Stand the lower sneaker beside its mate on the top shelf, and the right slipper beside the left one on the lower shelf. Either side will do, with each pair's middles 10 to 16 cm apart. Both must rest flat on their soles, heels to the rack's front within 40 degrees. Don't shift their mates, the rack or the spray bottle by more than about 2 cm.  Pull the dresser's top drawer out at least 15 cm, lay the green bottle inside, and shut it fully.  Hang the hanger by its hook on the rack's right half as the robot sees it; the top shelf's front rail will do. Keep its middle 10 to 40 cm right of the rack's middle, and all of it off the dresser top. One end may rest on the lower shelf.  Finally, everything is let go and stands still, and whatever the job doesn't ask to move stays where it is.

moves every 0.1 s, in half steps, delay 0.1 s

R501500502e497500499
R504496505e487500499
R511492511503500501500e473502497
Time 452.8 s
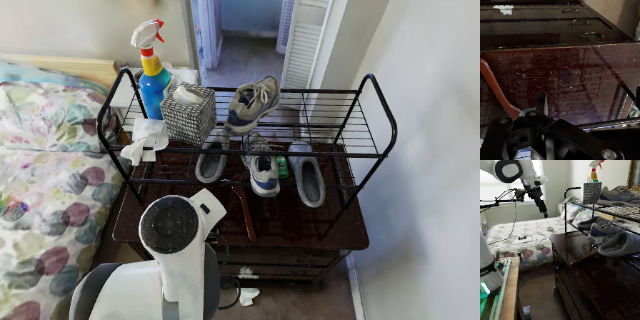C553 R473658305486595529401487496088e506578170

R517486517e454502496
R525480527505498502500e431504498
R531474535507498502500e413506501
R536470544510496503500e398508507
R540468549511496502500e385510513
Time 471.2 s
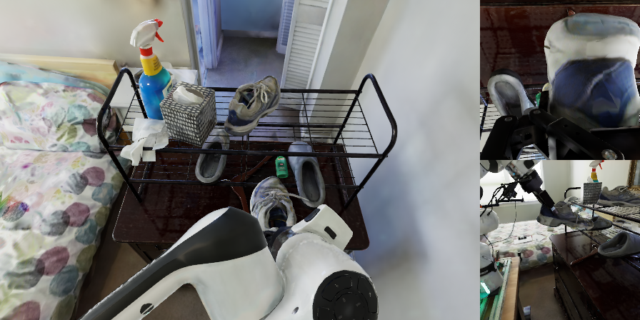C553 R527641303497585553400497499083e433610201

R507362506499536503490
R508374514499534503490
R508388516500530504490
R505418509498522505490
R501442502498516507490
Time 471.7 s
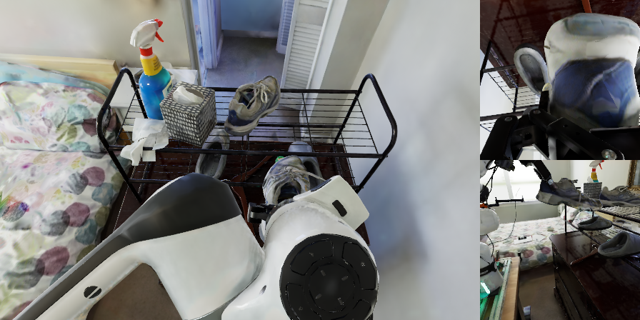C553 R529619306510583554402500518083e431612208

R496466495497510508490
R492482490497508510490
R489488487497506510490
R488492485497504508490
R486490486497504508490
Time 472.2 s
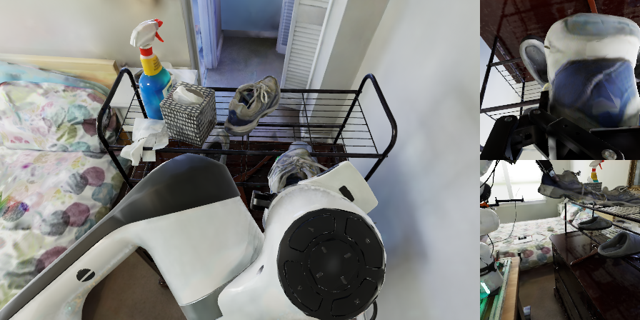C553 R531614307512583554402500522083e432610211

R486490486497504508490
R489490487498504507490
R494490489
R498494494
hold
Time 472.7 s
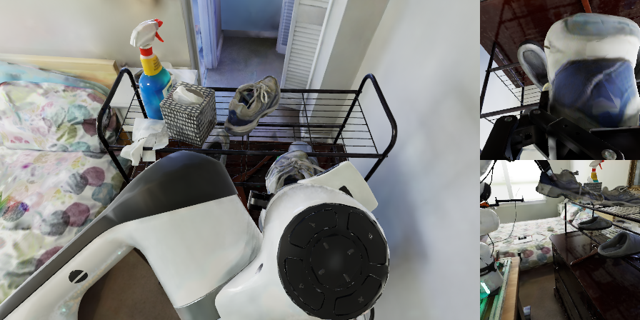C553 R529613306511584553403497523083e432610211

hold
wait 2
R511506547503504497490
R520510593509510495490
R530514636514514491490
R537518659515518490490
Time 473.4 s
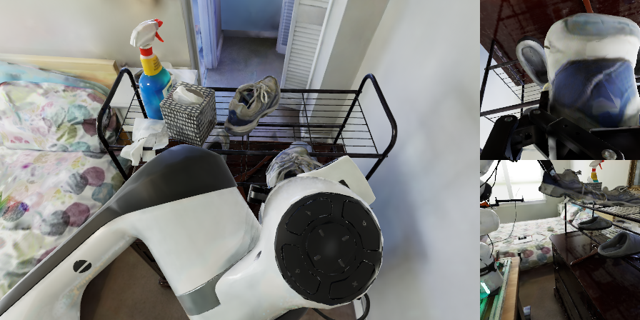C553 R530614311512583554403497525083e432609214

R542516666517518489490
R543512665517518489490
R543508663519518488490
R540506662519518488490
R538508657518516491490
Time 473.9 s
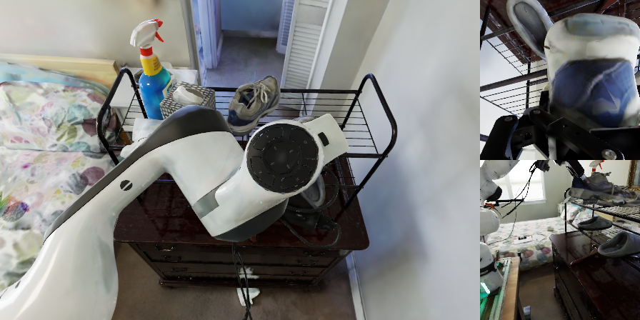C553 R536618340523577559406500535083e434609229

R536510651516514492490
R532514640513512495490
R530518630511508496490
R525522621510504498490
R523524617508502499490
